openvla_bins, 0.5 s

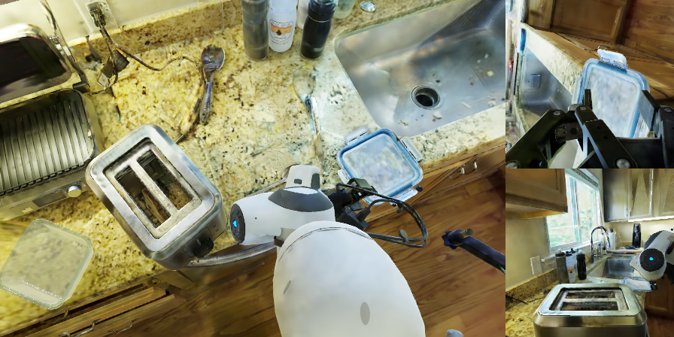R 249 67 817, 81 -8 59, -39 67 63, 50. Camera 883, 0 -38 -92

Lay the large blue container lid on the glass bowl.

133 141 158 169 163 97 145
